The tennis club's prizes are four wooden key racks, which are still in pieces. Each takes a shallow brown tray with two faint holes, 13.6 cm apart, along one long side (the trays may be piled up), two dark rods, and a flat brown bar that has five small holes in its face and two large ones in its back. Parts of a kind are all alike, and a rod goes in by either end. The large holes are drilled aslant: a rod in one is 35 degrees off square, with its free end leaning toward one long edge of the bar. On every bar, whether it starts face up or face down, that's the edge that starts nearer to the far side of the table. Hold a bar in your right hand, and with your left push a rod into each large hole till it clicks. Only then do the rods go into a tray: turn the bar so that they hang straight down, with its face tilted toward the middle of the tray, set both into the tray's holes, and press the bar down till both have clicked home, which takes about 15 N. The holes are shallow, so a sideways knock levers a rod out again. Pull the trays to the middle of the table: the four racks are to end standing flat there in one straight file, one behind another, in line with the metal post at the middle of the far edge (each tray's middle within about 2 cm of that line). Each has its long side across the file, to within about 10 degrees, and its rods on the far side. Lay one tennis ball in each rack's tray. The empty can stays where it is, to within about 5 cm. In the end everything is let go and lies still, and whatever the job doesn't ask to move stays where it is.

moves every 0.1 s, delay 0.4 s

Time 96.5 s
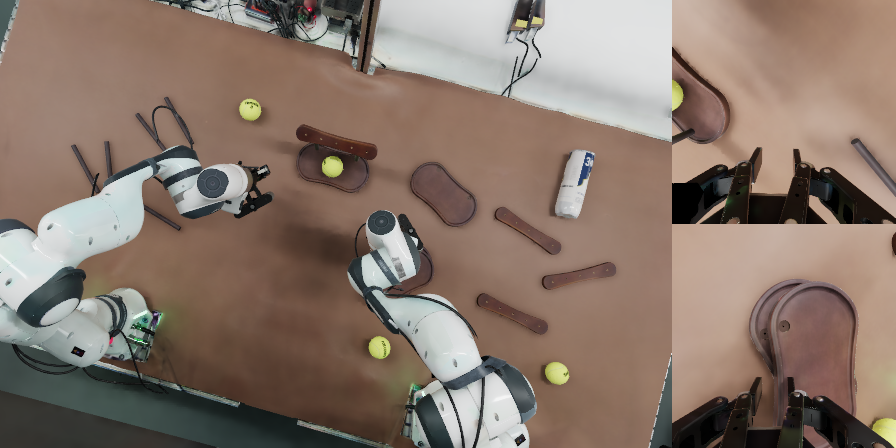C587 R542853242516594471544467416030e564709179 L435841306510598519414518452037e357704239

R505501497 L441496500492468501500
R504499497 L453502502494472500500
R502497498 L474506504496481498500
R501496498 L490509505498487497500
R500495499 L502504507499492496500
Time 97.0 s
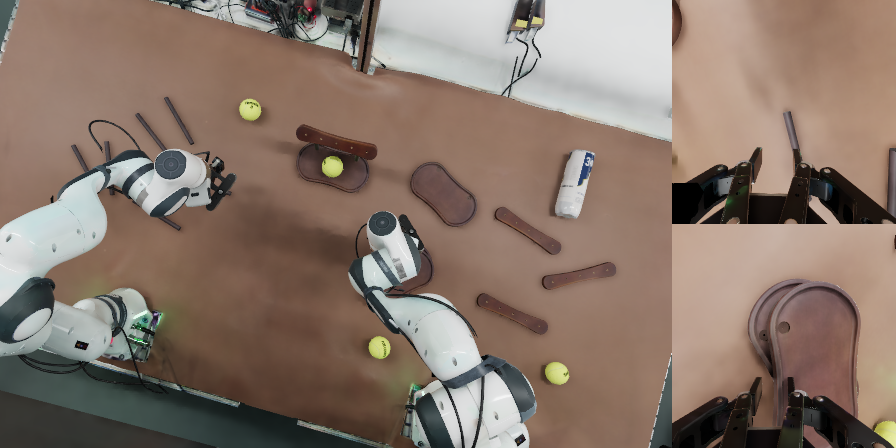C587 R543854241515595472544468416030e564709179 L403841303500600505444504417037e347698232

R499495499 L510500510501495496500
R499496499 L513497513501496495500
R500497499 L514496514501497495500
L514496514501497495500
L514496514501498495500
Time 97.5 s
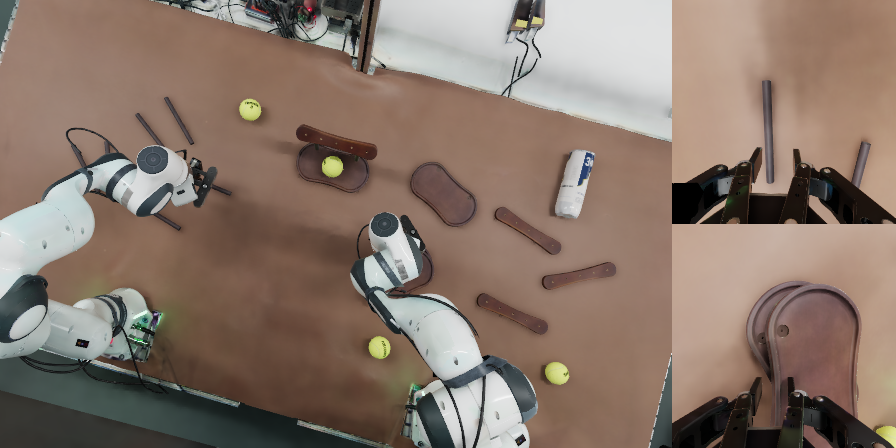C587 R544855241515595472545468417030e564709179 L389845300496600499461497408037e345697232

L513497513501499496500
L510498511
L507500507
L504501503
L502502500
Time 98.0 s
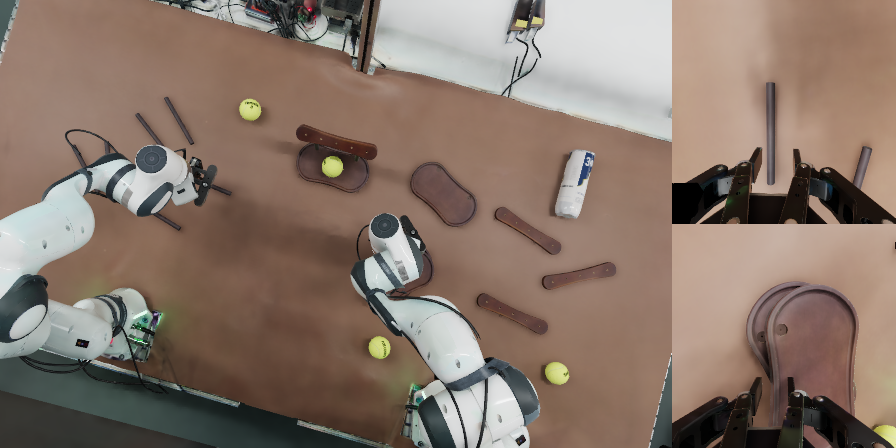C587 R544854241515595472546469417030e565708178 L391844301498600499464498407037e345697232

hold
hold
hold
L499498499
L499498500
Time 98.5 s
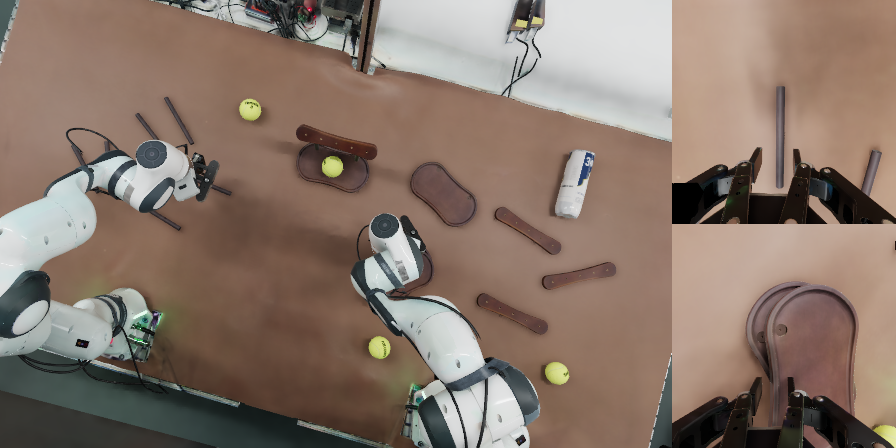C587 R544854241515595472546469417030e565708178 L393844304500600499463499407037e345698233

L498498500
L499498500
L499498499
L499498499
L499498499
L499498499
L499498499
L499498499
L499498499
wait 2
L499500498
L499501498
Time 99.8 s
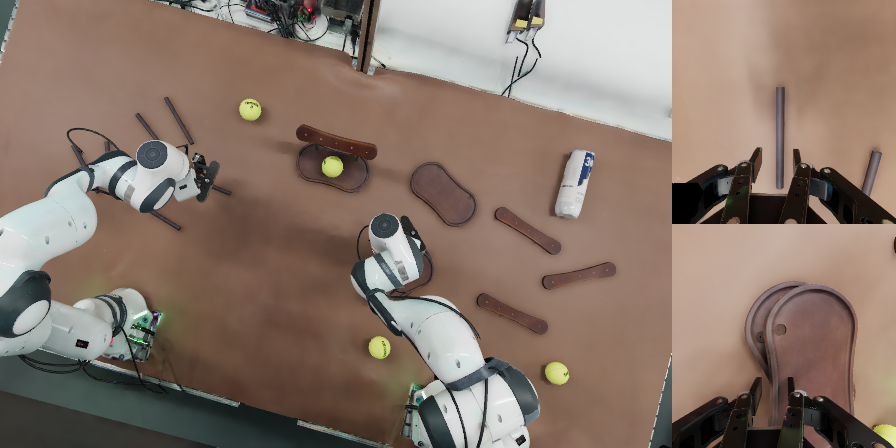C587 R544854241515595472545468417030e565708178 L393844304500600499463499407037e345698234

L499501498
R500501501500499500470 L500506498
R500501501500499500470 L501511498
R498490501500500500470 L503519498
R497480502500501501484 L505527500
R485464513501506501491 L507533501
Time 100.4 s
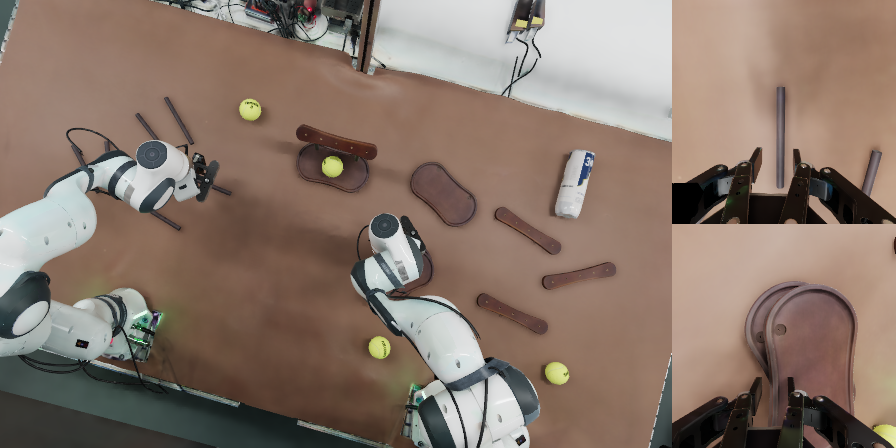C587 R544854241515595472545468417030e565708178 L393844304500600500463500407037e345698233

R473449522501511501491 L507537503
R455451535502518501491 L507535504
R441461543502523503491 L506532505
R431480548501526503491 L506527507
R428499552500527503491 L506523509
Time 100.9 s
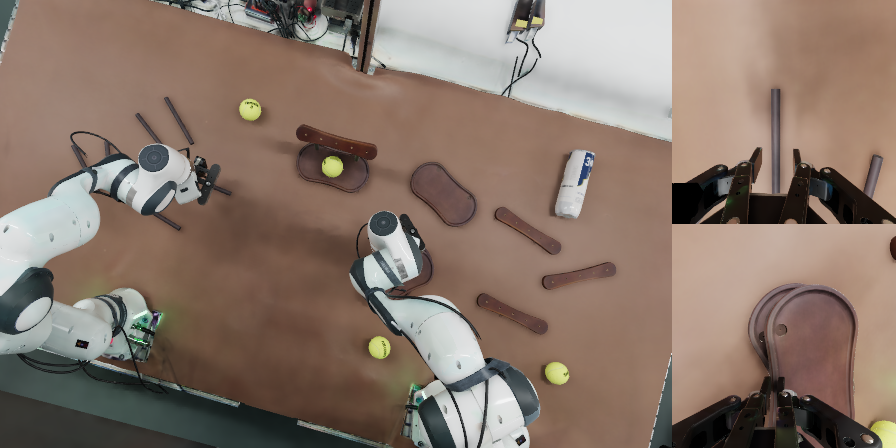C587 R543850243516595472543468416009e564708178 L393848302501600499463499407037e346699236

R427513556498527503491 L506519510
R426520559498528503491 L506517510
R429521559497527503491 L505516510
R431520558497526503491 L505515509
R437521553497522503491 L505514509
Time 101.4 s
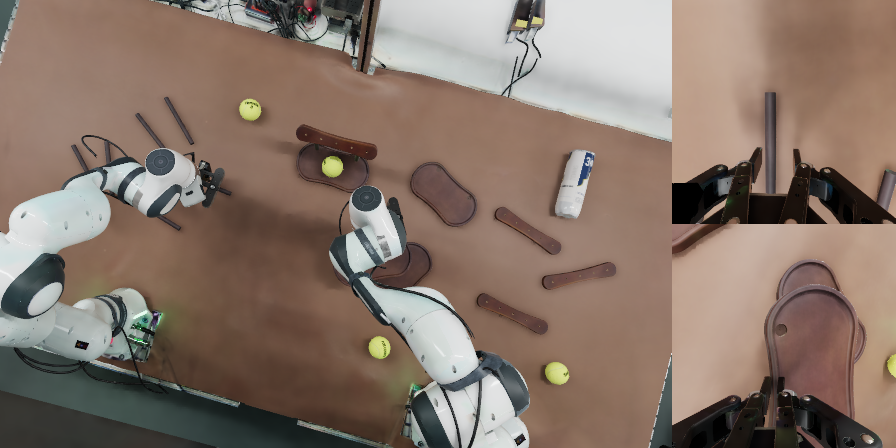C587 R523838258508596473517472406009e561713182 L394856301501600498463498407037e349702241

R441523549498520503491 L505513509
R451528540498516504491 L505512509
R459531532498512504491 L504511509
R470529522499508504491 L504510509
R478524515499505504491 L504510509
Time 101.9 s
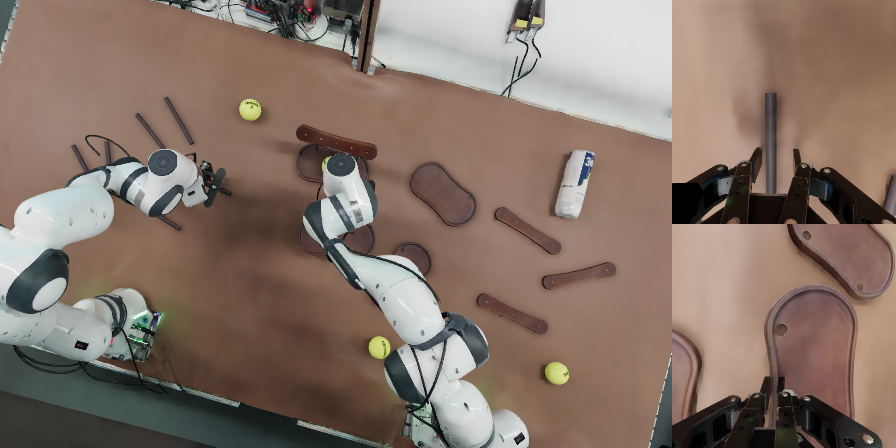C587 R501846276499595470486470406009e551736196 L395859301501600498463498407037e350704243

R483512510500503505491 L504509507
R486501507500502505491 L503508505
R488498505500502505491 L502505502
R490498503499501505491
R490498503499501505491 L499498500
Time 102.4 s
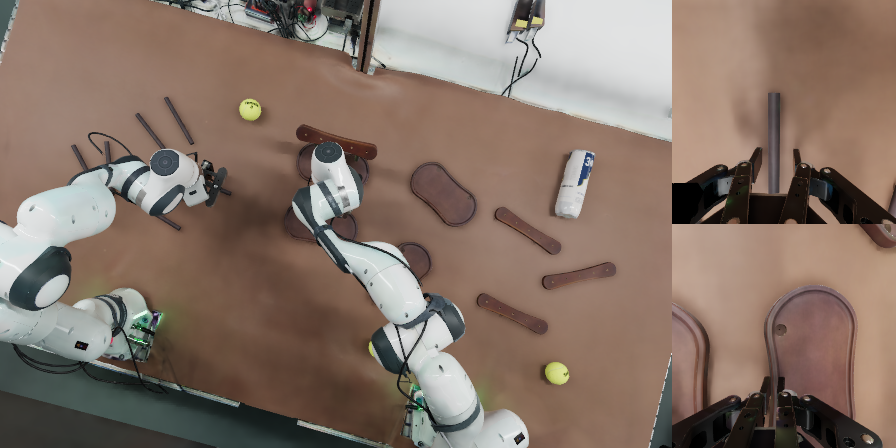C587 R492858284496595470474470408009e547758203 L395860302500600499463499407037e350705245

R490498503499501505491 L499496499
R492498503500501504491 L499496499
R496498502 L498496499
R498499501 L498496499
L498496499
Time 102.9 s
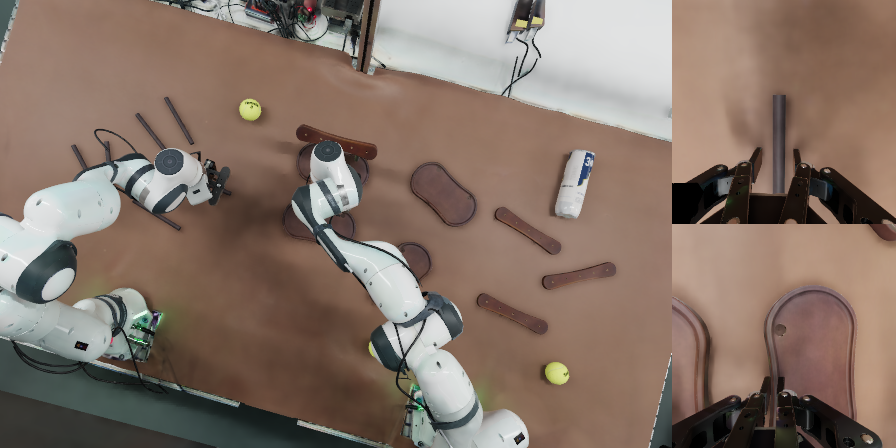C587 R490858285494595470474469409008e547761203 L396862303500600499463499407037e352706247

L498496499
L498497498
L498498498
L498499497
L497500496
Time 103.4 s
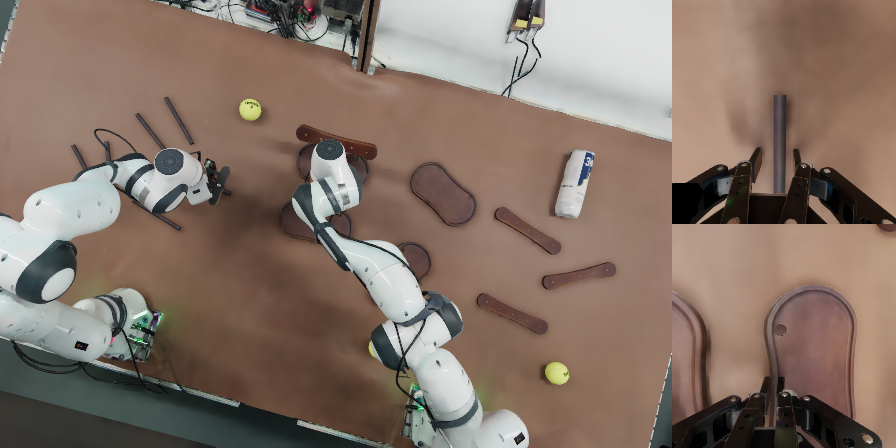C587 R488858285491595469473468409008e547762204 L396862303500600499463499407037e352706247

L498500497
L498500498
hold
hold
hold
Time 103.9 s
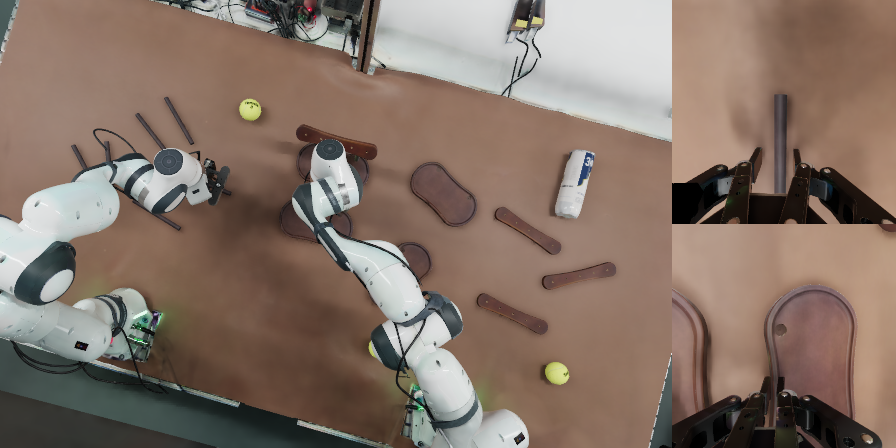C587 R488858286491595469474468409008e547762204 L396862303500600500463500407037e351706246

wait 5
R501500498499500499517
R501500498499500500517
R501499498499500500517
R501499498499500500509
R501500499
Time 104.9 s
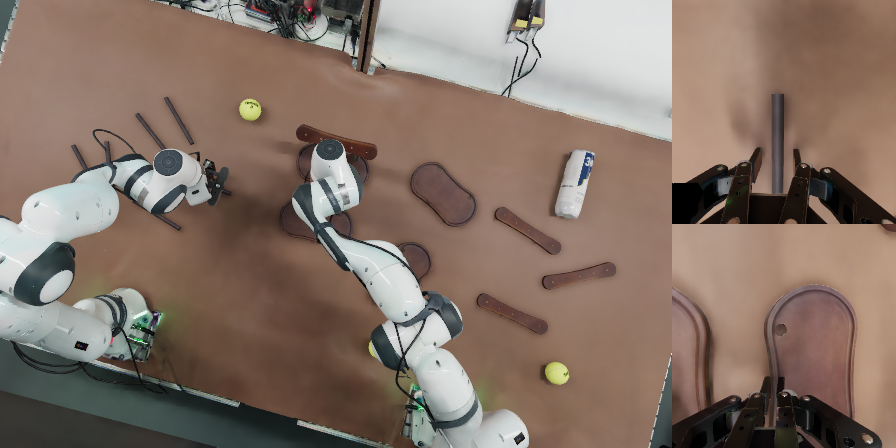C587 R488858286491595470474469409008e547762204 L396861303500600499463499407037e351706246

R501500499
R501500499
R501499499
hold
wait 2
R504489502
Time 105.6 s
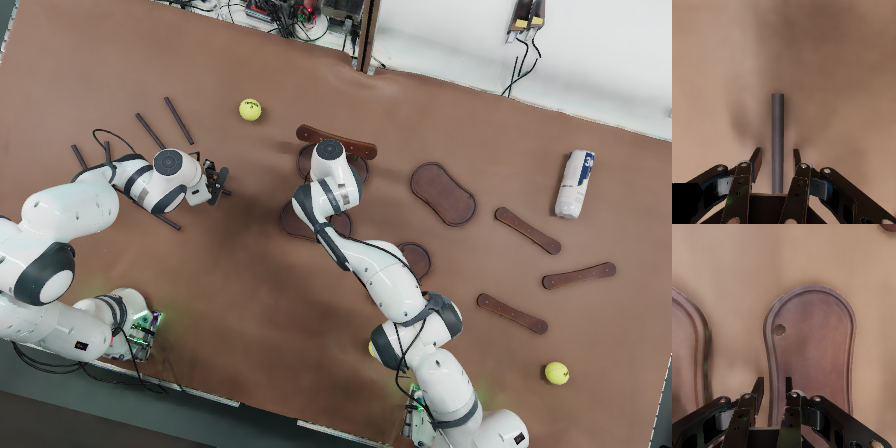C587 R488858286491595469474468409025e547762204 L396861303500600499463499407037e351706246

R506478503
R527467500502501499500
R547460497502502498500
R570466490503503498537
R584473483503504498537
R591484476504504498536
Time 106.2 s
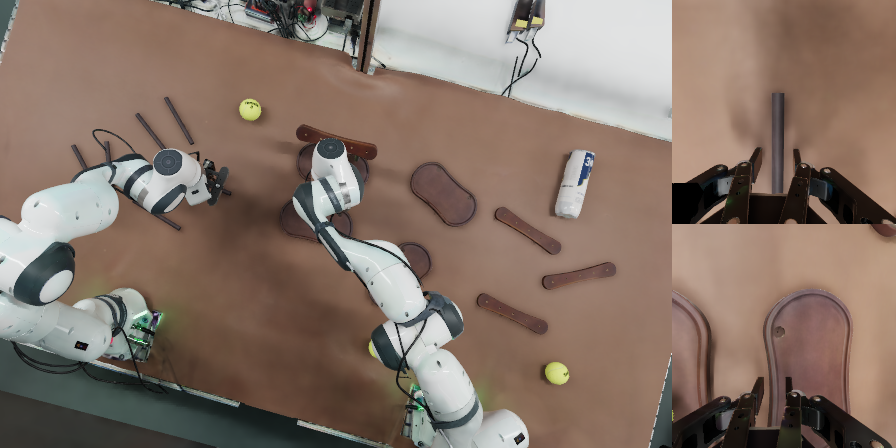C587 R489855286491595469474468409025e548759203 L395861303500600499463499407037e351706246

R592493470504504498526
R590498469504503497514
R587499469505503497500
R585499472506502497500
R584497474506502497500
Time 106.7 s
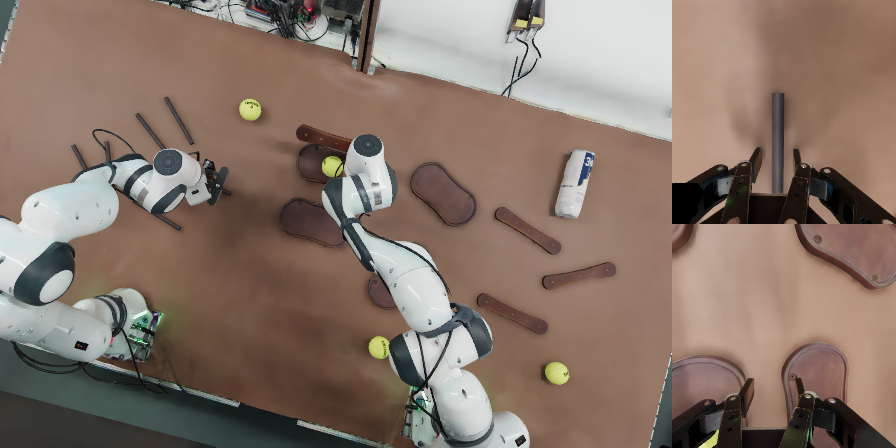C587 R515844287492596473469472409053e556737199 L395861303500600499463499407037e351706246

R584496476506502496500
R585496478506502496500
R585496480507501496500
R584496481507501495500
R584496481507501495500
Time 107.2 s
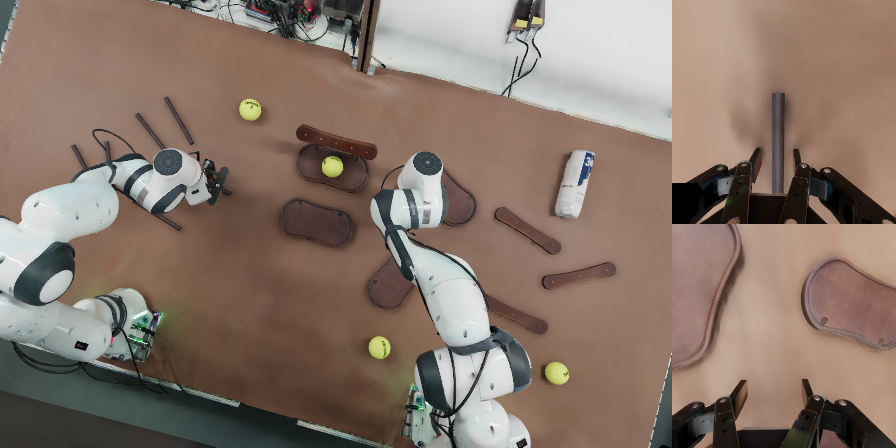C587 R546844281492597477463475410062e566721192 L395861303500600499463499407037e351706246

R583495482506501495500
R583495483506500496500
R583494484506500496500
R583495486506500495500
R583495486506501495500
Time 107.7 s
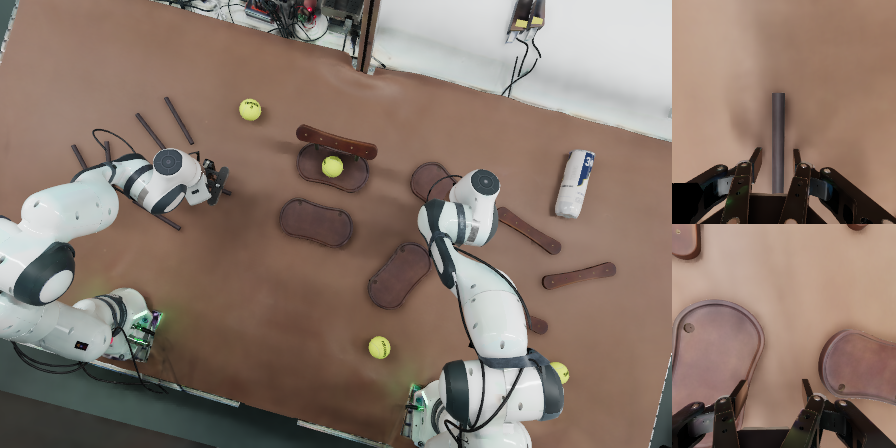C587 R583843274493598483456482412062e578712186 L395861303500600499463499407037e351706246

R582495487506501495500
R582495488506501495500
R582495489506501495500
R582495490506501496500
R581498491506501496500
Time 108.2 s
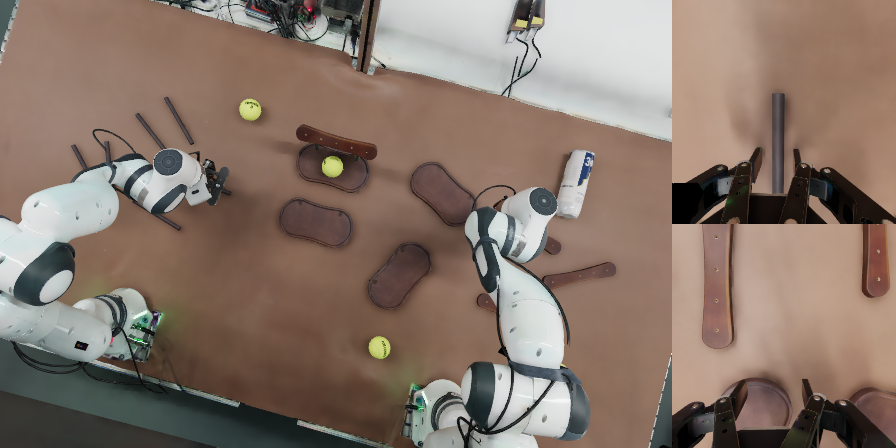C587 R617842268494599489451487414062e587709183 L396861303500600499463499407037e351706246

R580501494506501496500
R570509500505501497500
R562517505504500497500
R543524510503499497500
R528529514502499497500
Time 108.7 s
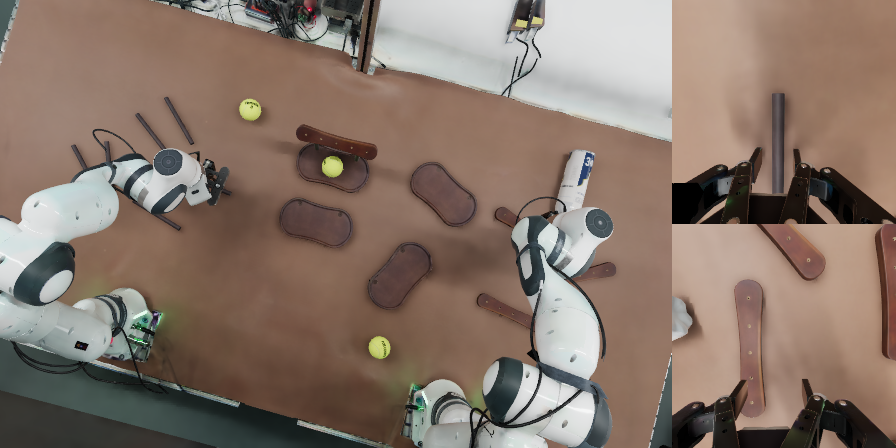C587 R649840260496600495446494416062e596708181 L396861303500600499463499407037e351706246

R513524517501498497500
R505517519501498497500
R502510519502497497500
R502505518502498498500
R502504516502498498500
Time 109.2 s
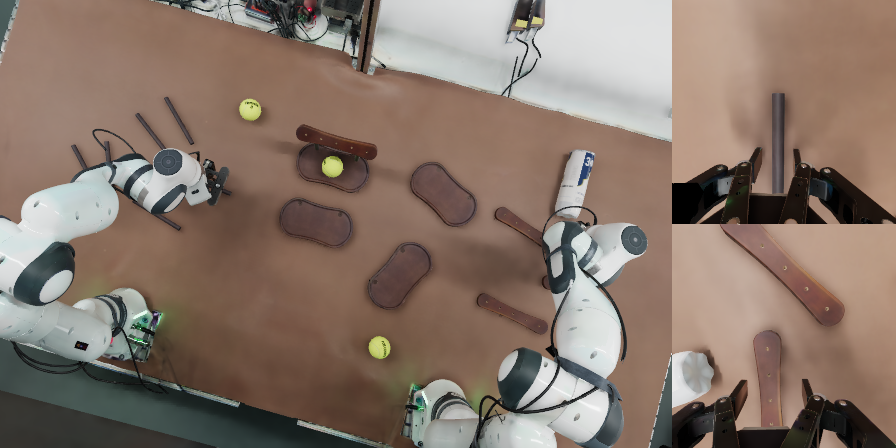C587 R668844255497600498444497417062e604711183 L395861303500600499463499407037e351706246

R502504515502498498500
R502505513
R502506508
R502505504
R502502501
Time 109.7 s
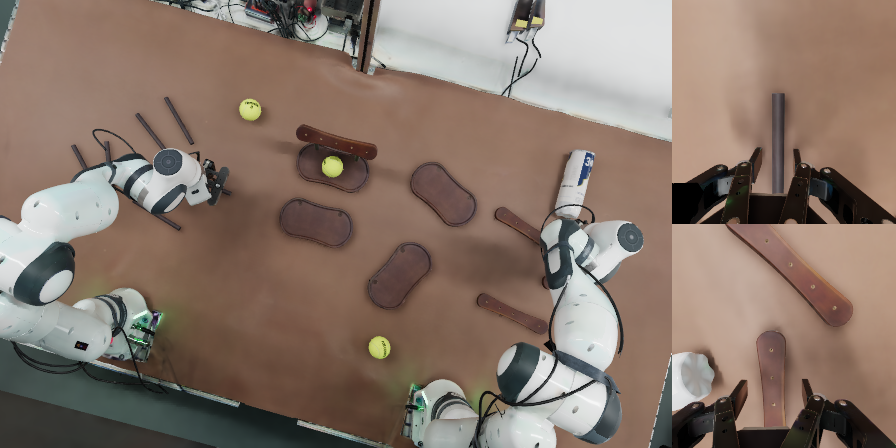C587 R669846258498600499444498417062e604714185 L395861303500600499463499407037e351706246

hold
R500498499
R499497499
R498498499
R498498499
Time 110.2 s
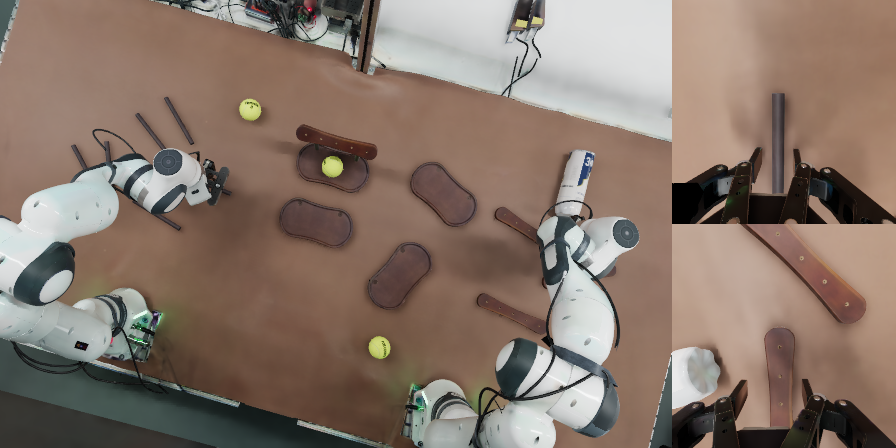C587 R669848260500600500445499416062e604715187 L395861303500600499463499407037e351706246

R498498499
R498498499
R498498499
R498498499
R498498499
R499498499
R499498499
R499498498
R499498498
R498499498
R498500498
R498501497
R498501497
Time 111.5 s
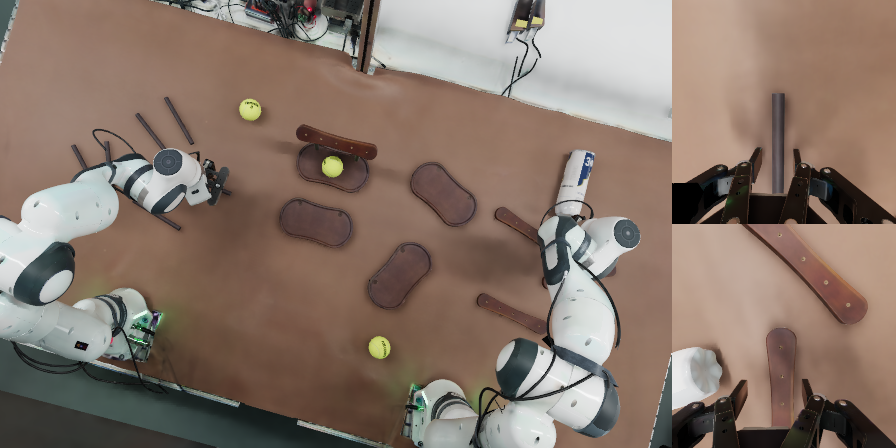C587 R669847261500600500445500416062e604715187 L395861303500600499463499407037e351706246

R498505497
R498509497
R499515498
R501521499
R503525500
R505529501
R507529502
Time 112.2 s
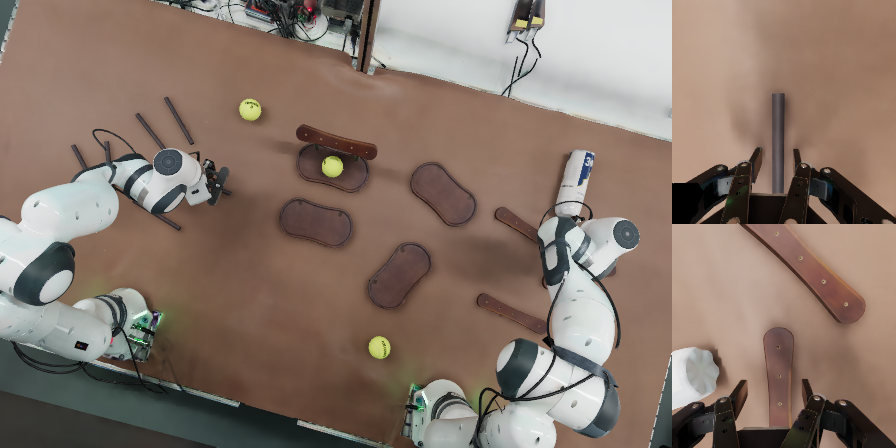C587 R669848260499600500445499416062e604715187 L395861303500600499463499407037e351706246

R507528502
R508525503
R507522504
R507519504
R508516505
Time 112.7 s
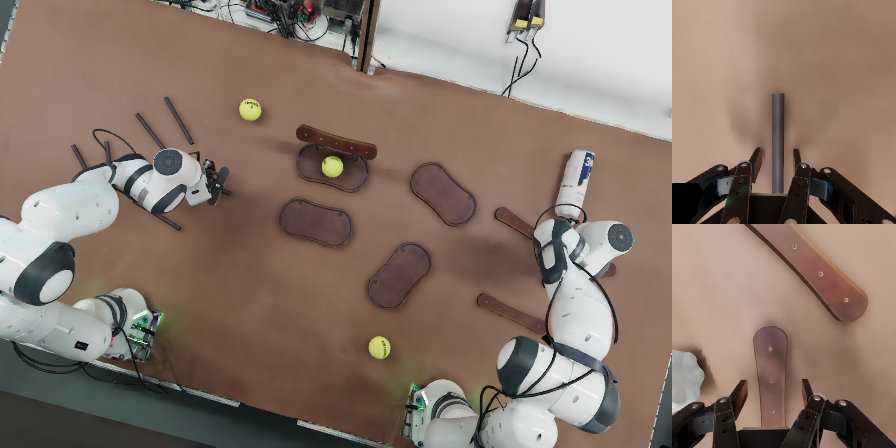C587 R667854258497600500445498416062e605717188 L395861303500600499463499407037e351706246

R508515505
R508514505
R508513505
R508513505
R508512505
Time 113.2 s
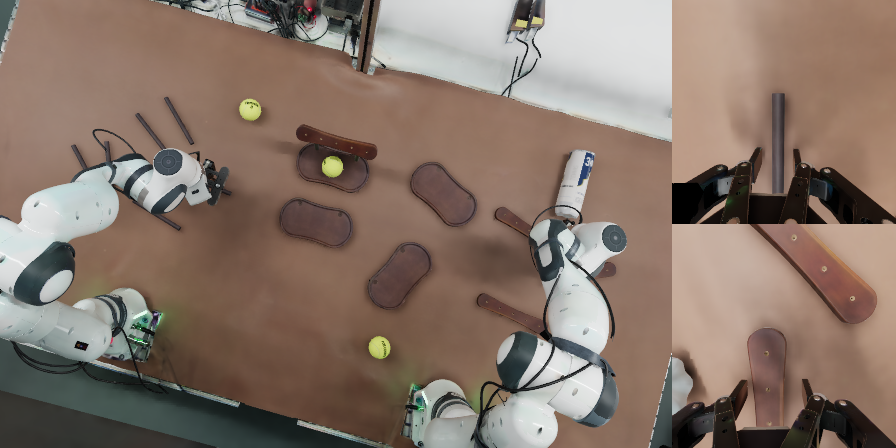C587 R667858258497600499445498416062e606719190 L396861303500600499463499407037e351706246

R508511505
R508510506
R508510506
R507509505
R505507505
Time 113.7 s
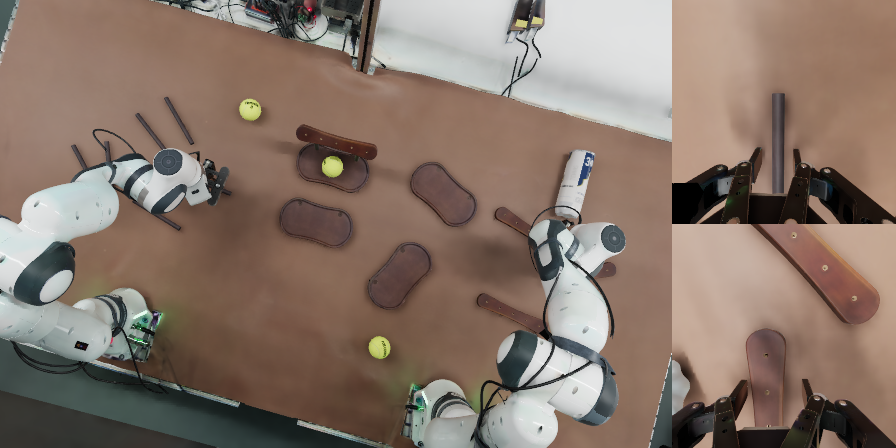C587 R667859257497600499445498416062e606720190 L396861303500600499463499407037e351706246

R504504505
R502501504
R501499502
R500498500
R499498499
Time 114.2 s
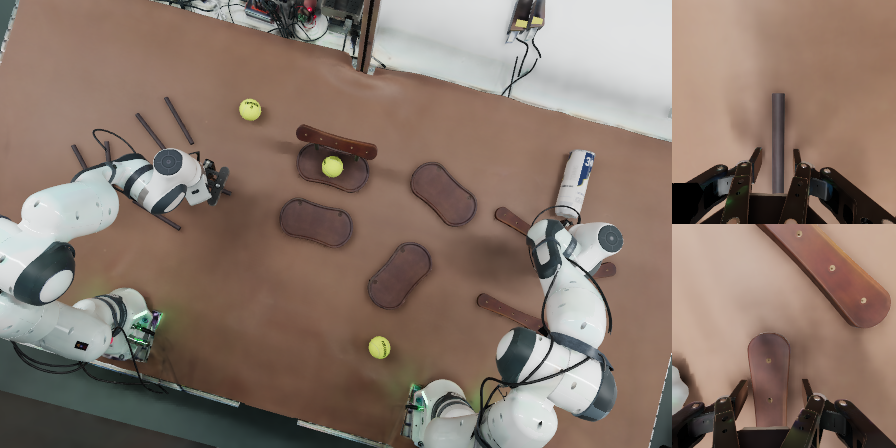C587 R669862258499600500445499416062e607721192 L396861303500600499463499407037e351706246

R499498498
R499498498
R499498498
R499498498
R499498498
R499498498
R499498498
R499498498
R498498498
R498498498
R498498498
R498498498
R498498499
R499498499
R499499499
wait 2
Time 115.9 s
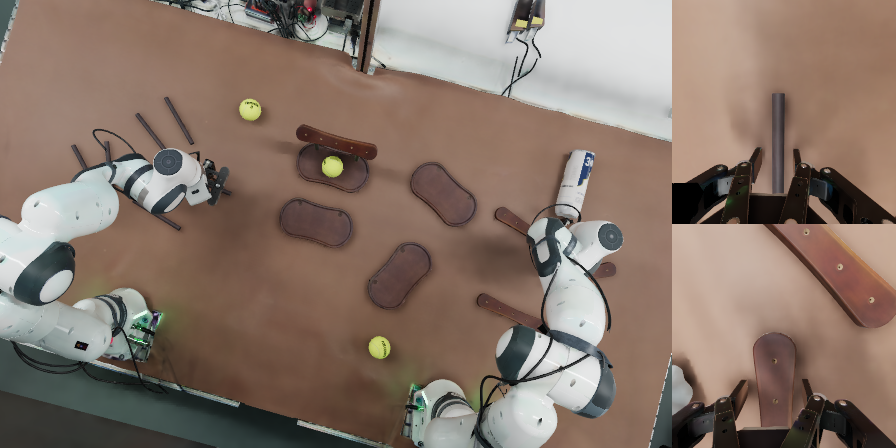C587 R669862259499600500445500416062e607722192 L396861303500600499463499407037e351706246

hold
R500500498499500500460 L500500500500499500464
R500500499499500500460 L500500500500499500464
R500500499499500500460 L500500500500499500465
R500500500500500499460 L500500500500499500481
R500500500500500499460 L500500500500499500487
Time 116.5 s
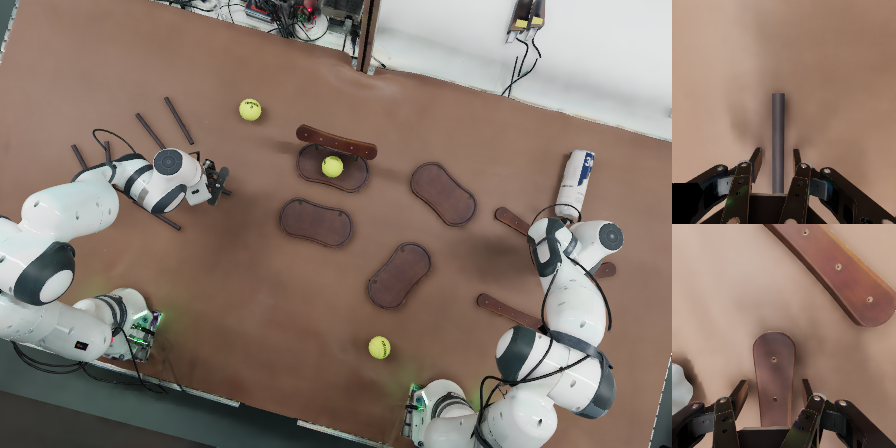C587 R669862259499600500445499416062e607722192 L396861303500600499463499407037e351706246

R500500501500500499460 L500500500500499500487
R500500501500500499460 L500500500500499500487
hold
hold
hold
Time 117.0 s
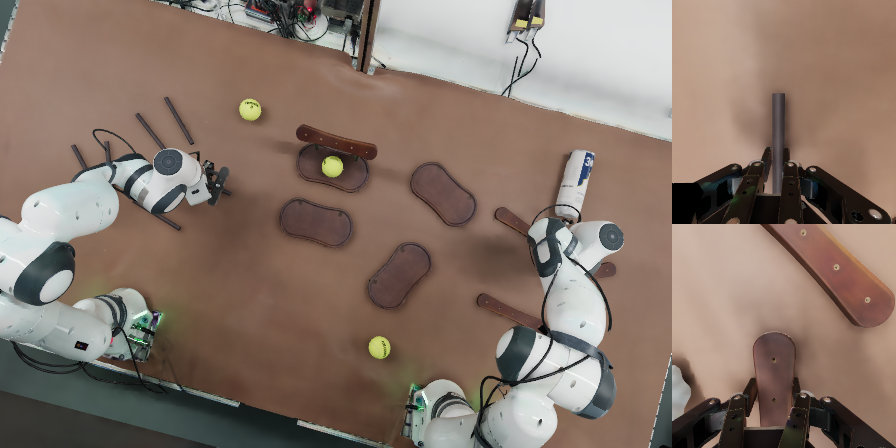C587 R669862259499600499445499416041e607722192 L396861303500600499463499407014e351706246

hold
R500489500 L501489500
R499477501500500500490 L502478499
R487455503500495501490 L510455498501499499490
R474437505499490503490 L517433497501498498490
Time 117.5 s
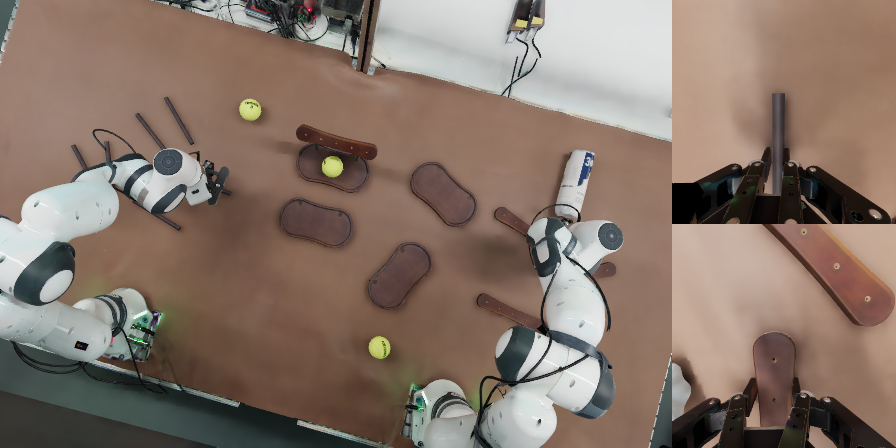C587 R668862259499600499446499416041e606721192 L396861303500600499464499407014e351706246

R455429507499483506490 L528419495501497497490
R441429509500478508490 L536413493501496496490
R430438510501473509490 L544418492501495495490
R425448511501470510490 L550425491501493494490
R423455512502468510490 L555433492500492493490
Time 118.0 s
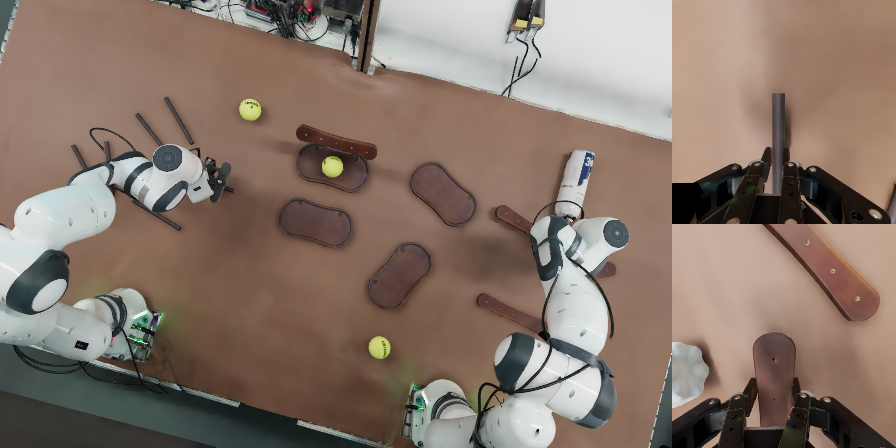C587 R666851261498600500450499414041e604717188 L400853304502600499468500405014e350703241

R423459514503467510490 L560438492500491493490
R425459515504467509490 L562440492499491493490
R425459516505467510490 L563440493499491493490
R424457517506467510490 L563439493498491492490
R424456519507468511490 L562438494498490492490
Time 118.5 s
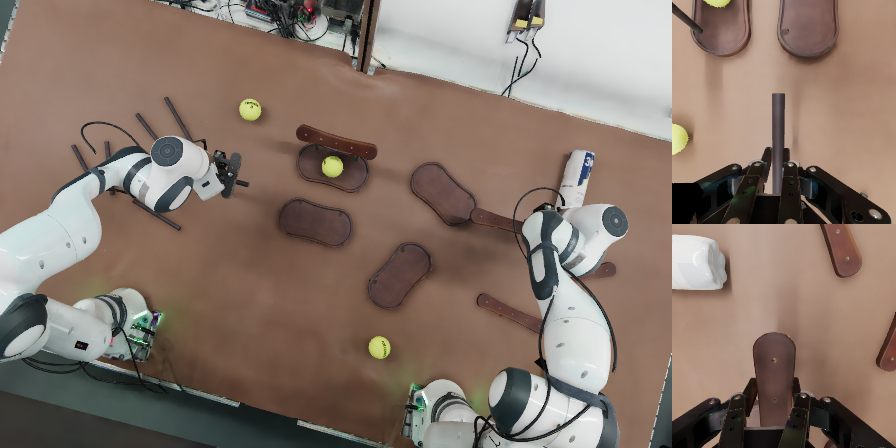C587 R639829267486599499480497402041e597705176 L419824303510599500476503403014e347696227

R423454522508468512490 L562438494498490492490
R423453525509469513490 L563439494498490493490
R423453527510469513490 L563444495498491493490
R424454527510469513490 L563448496497492493490
R423454527511469512490 L561456499497493494490
